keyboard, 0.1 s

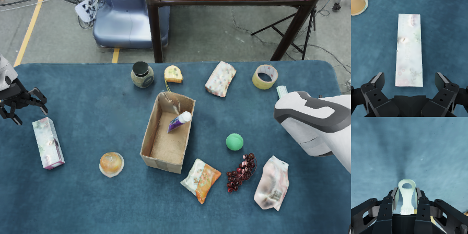R 426 786 342, -1 92 38, -100 0 -2, 28. L -517 775 326, 21 87 -45, -90 0 -43, 85. Camera 867, 0 92 39, 100 0 0

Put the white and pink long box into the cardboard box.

R> d1 r16 s4 k4 x28
